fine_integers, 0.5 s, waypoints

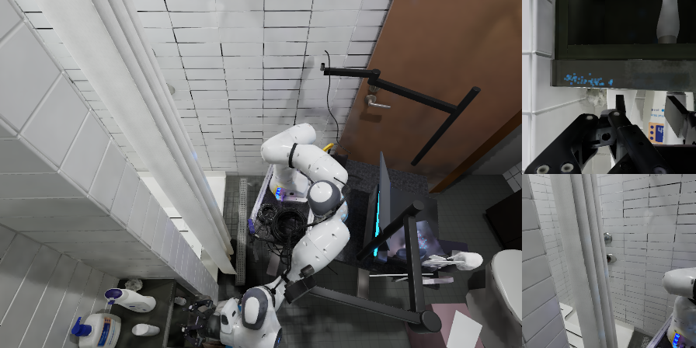R 201 700 136, 95 6 -29, -7 100 -1, 40. Camera -79 699 1120, 16 -55 -82, -96 -27 0
20131,69964,13647,-688,18683,385,4018

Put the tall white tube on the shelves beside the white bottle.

24400,63096,-3240,-118,18095,120,3962
